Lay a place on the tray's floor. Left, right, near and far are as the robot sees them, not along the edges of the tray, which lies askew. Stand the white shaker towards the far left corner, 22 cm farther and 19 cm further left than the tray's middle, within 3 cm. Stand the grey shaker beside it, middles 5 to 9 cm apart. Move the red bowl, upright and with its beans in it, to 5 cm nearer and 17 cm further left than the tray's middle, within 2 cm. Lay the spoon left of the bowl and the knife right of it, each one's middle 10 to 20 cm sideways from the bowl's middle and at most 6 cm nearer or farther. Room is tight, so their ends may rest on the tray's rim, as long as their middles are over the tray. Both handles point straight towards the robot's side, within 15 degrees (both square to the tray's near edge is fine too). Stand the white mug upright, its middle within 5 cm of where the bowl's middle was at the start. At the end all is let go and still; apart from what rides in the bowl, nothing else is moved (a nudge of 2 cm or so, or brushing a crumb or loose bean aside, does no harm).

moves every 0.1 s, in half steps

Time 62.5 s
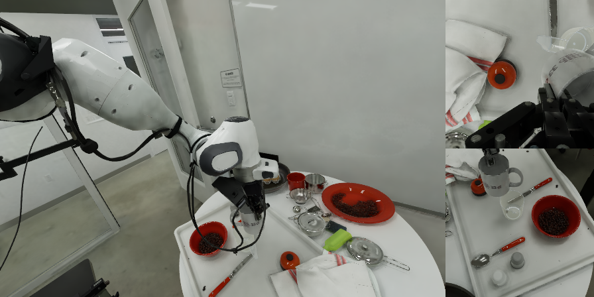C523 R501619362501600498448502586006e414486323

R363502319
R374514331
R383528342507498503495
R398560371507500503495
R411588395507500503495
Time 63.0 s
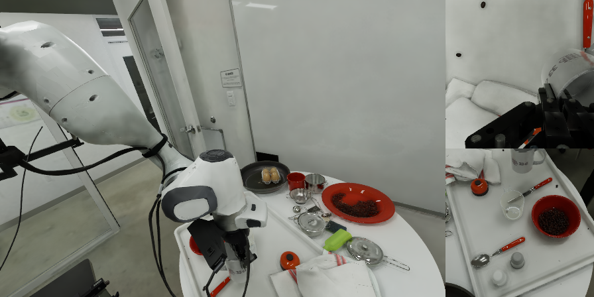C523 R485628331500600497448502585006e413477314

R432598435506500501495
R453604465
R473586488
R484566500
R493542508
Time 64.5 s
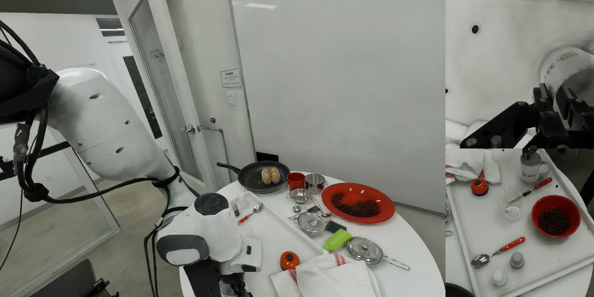C523 R479648325500600500448500585021e423488313

R489496496500500502508
R491496496
R493496497
R495496497
R498496498
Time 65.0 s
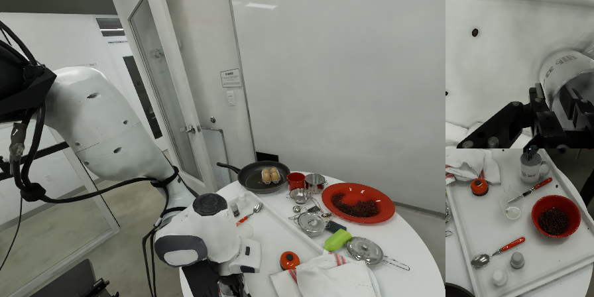C523 R478648325500600500448500585025e423487312

hold
hold
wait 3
R498476500
R498450500
R498416511
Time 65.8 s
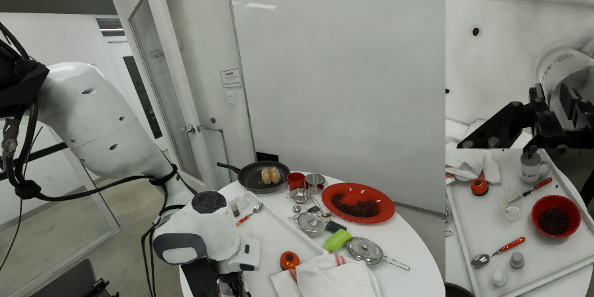C523 R479645325500600501448499585025e421485312

R498390521
R496396564
R493412606
R493450643
R497482661494500499500
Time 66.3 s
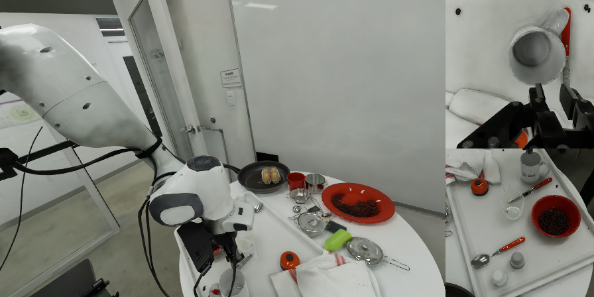C523 R478628341499600504447497585025e411476314

R506510667491502498500
R519528666491502498500
R526542664491502498505
R533550665491502498505
R535558666489502496505
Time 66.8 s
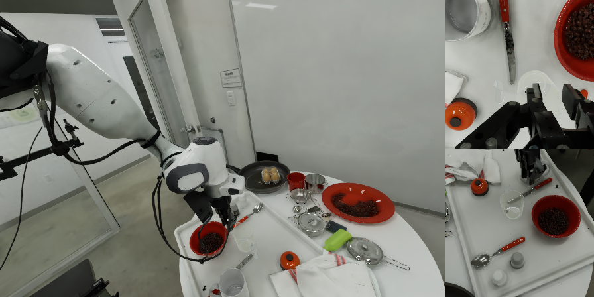C523 R476628371498600504446495584030e408481325

R534562669489502496500
R534574669491502496500
R533586665491502496500
R533596628490502494500
R529604594490504494500
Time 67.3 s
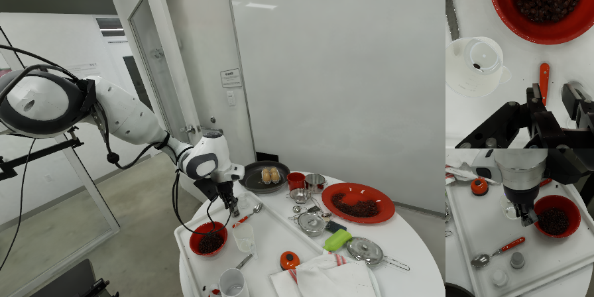C523 R478637402498600504446496584030e409499338

R526586554490504494500
R523562528491502496500
R520538514493502495500
R516522509493502495500
R515516503493502495500
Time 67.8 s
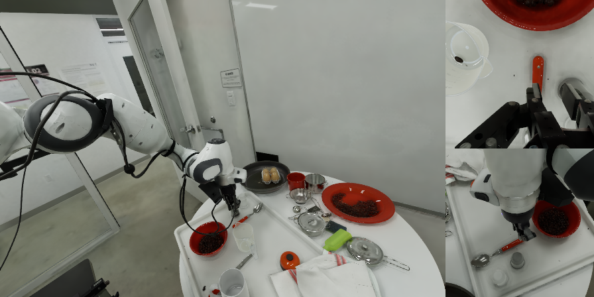C523 R479644407498600503446496584030e410510341

R512516499491502496500
R510518500493502495500
R506516501
R502512502
R498504502
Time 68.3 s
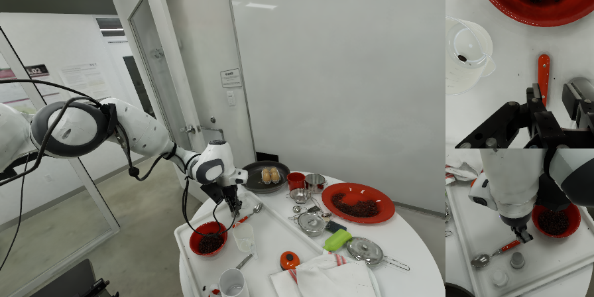C523 R481646406500600500447500585030e410512342

hold
R498494500
R498494498
R499496496
R499496496
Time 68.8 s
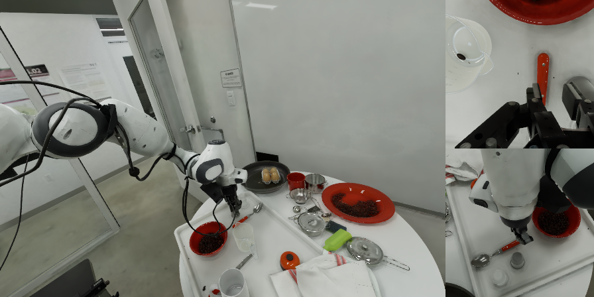C523 R481647407501600500446501584031e410513342

R497496497
R496496499
R496496499
R496496499
R496496499
R496496499
R496496499
R495498497
R495498497
R495500497
hold
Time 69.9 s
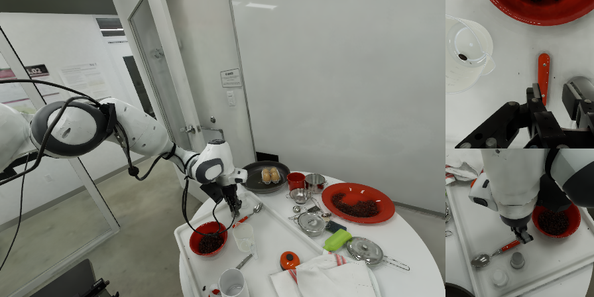C523 R481646407501600499447501585031e410512342

hold
hold
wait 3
R500524500
R500546498500498502500
R502578500502496500500
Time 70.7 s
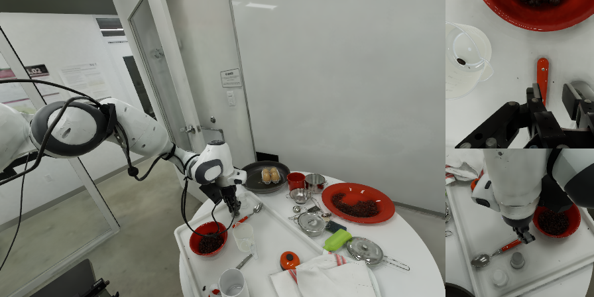C523 R480647406500600499447501585031e410512342

R506606501
R513604505503494497500
R519594512503494497500
R522570518503496497500
R525550521505496495500
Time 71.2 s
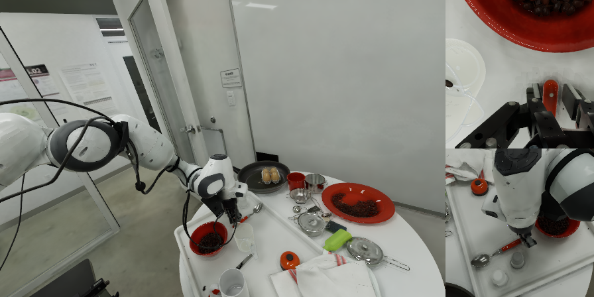C523 R477661404498600498446501584031e412522343

R525532521505496495500
R523522520505496497500
R520518516505498497500
R520518514
R517518513
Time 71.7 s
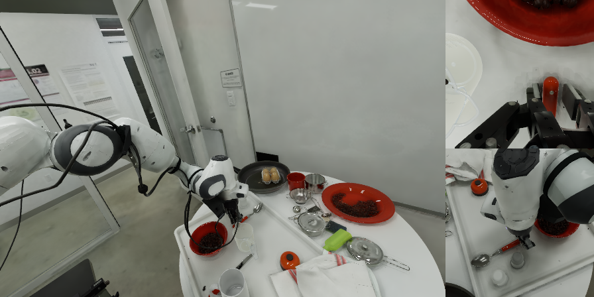C523 R478663405499600498446500584031e412524343

R515518513
R515518511503496497470
R512514510502498498470
R508508507502498498473
R503502505500498498483
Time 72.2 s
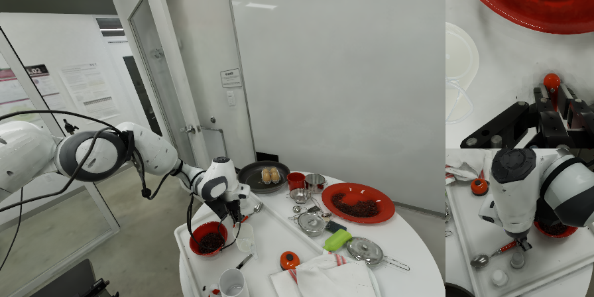C523 R480665406500600500445500583016e413528343

R500502500500500500485
R498502498500500500485
R497482497498500500485
R497460497
R497440497
R497422495
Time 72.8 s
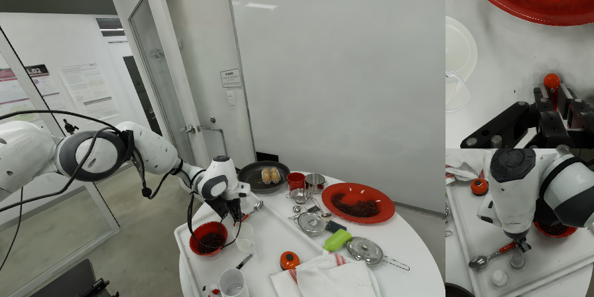C523 R481663408501600501445499583016e413527342

R494430491
R488444482
R483462477495500503490
R480474474493500504490
R480478476493500504490
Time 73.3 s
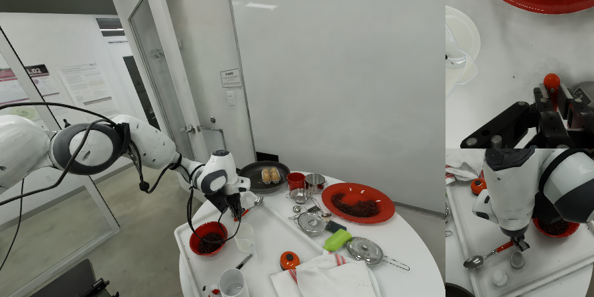C523 R482658409501600502445499583016e412523342

R481476478495500503490
R483476481495500503490
R485482481
R488492484
R493502487
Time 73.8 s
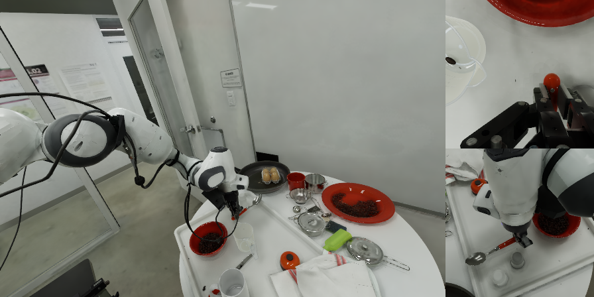C523 R480654407500600500445499583016e412519342

R498508492
R502510498
R505506503
R506504507
R506504507
R506504507
R506504507
R506504507
R506504507
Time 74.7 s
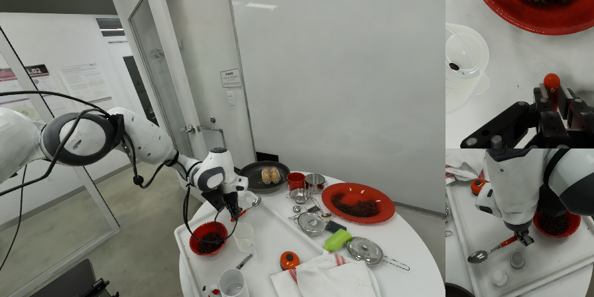C523 R480654406499600499445500583016e411518342

R506504507
R505506505
R505506503
R502506502
hold
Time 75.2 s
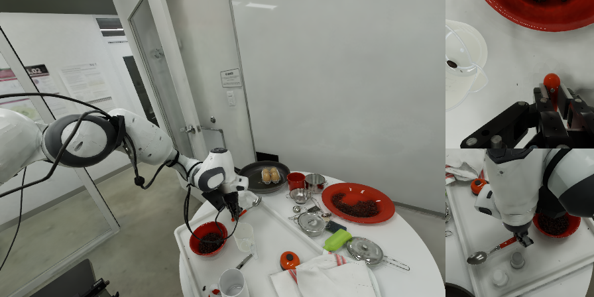C523 R480655406499600500444500583016e411519342

hold
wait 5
R492474500
R483450498
R442424497498500498490
R398406492493500497490
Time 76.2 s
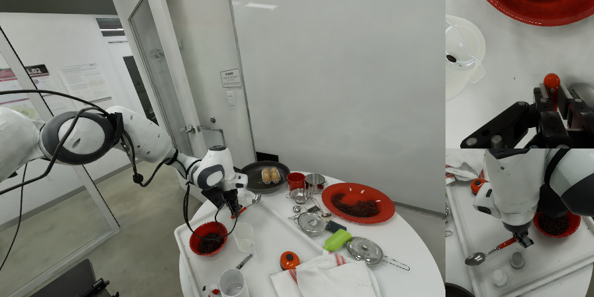C523 R480652408501600501444500583016e411517342

R349410483488500494490
R316422475484500493490
R300444465484500491490
R296460457482502492490
R305484451484502491490
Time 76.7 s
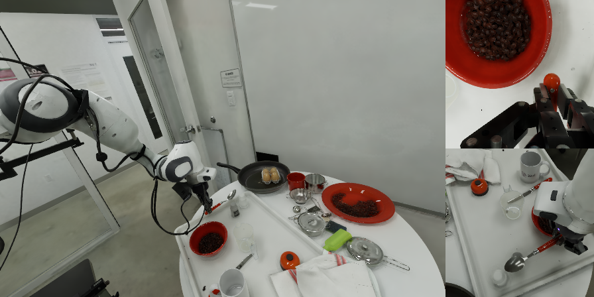C523 R448643410506600493443509582016e391500348

R317502453484502491490
R353534455488502492490
R383560461490502494490
R431580466495502497490
R470594474
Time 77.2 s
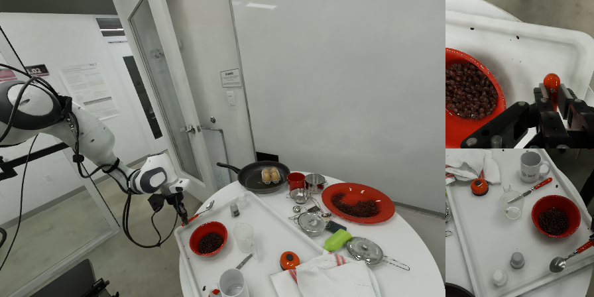C523 R422652406510599486443517580016e376499352

R494586481
R502572489
R500550502
R497532507
R496518509
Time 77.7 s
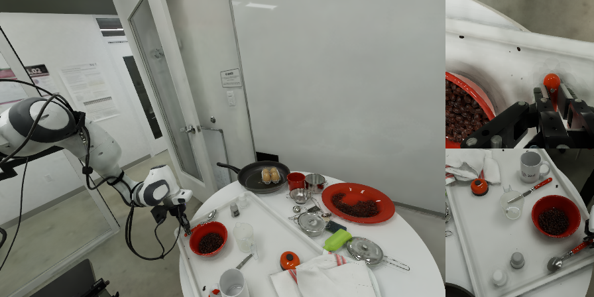C523 R423663403511598485443519580016e377508355

R493508508
R493504506
R491502504
R490502502
R492504500
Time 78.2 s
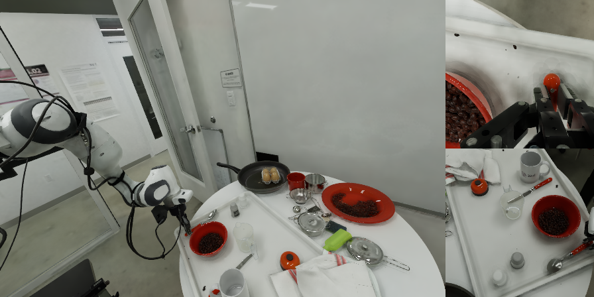C523 R423664404511598486443518580016e377508355

R494502499498504502514
R496502499498502502510
R496500499498502500510
R496500499
R497500497
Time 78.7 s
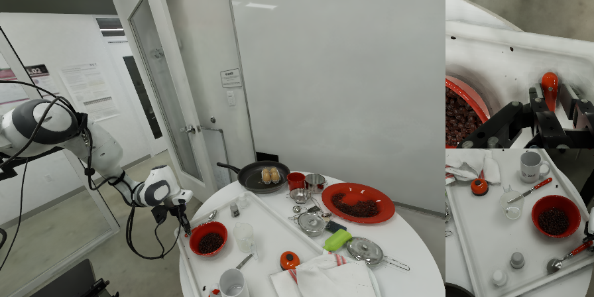C523 R422664405510599486444517581025e378508355

hold
hold
hold
hold
hold
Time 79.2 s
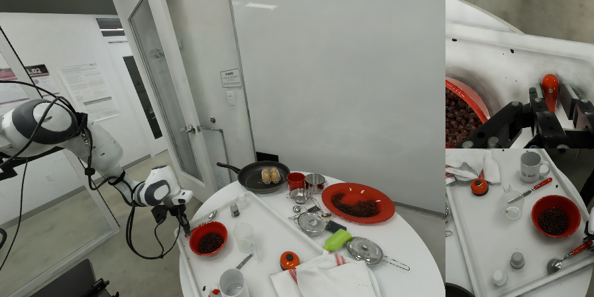C523 R422664404510598485444518581025e377508354

hold
R499474504
R495448507
R490398512500500500505
R483352514500500500505
R471320490500500500540
R461306462500500500540
